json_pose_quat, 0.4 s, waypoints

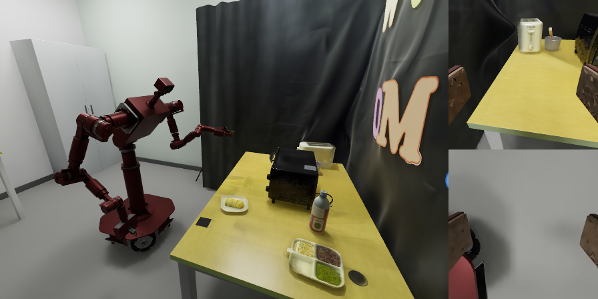R 320 -412 -319, 12 -1 -99, 2 -100 1, 74. L 758 382 204, 98 12 -16, 12 -99 0, 74. Base. Camera 1188 -1141 641, -29 89 -34, 95 31 0
{"right": {"position": [0.320, -0.412, -0.319], "rotation": [0.005, 0.998, 0.012, 0.059], "gripper": 0.074}, "left": {"position": [0.758, 0.382, 0.204], "rotation": [0.040, -0.759, -0.047, -0.648], "gripper": 0.074}, "base": [0.000, 0.000, 0.000]}

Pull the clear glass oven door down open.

{"right": {"rotation": [0.006, 0.998, 0.011, 0.058]}, "left": {"position": [0.763, 0.384, 0.212], "rotation": [0.046, -0.752, -0.049, -0.655]}}
